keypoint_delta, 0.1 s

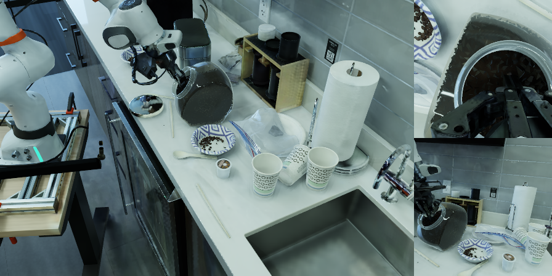R -80 785 1193, 43 90 9, -51 16 84, 3. Camera 921, 0 65 76, 100 0 0

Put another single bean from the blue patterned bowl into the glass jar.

R498501500498501502502499495
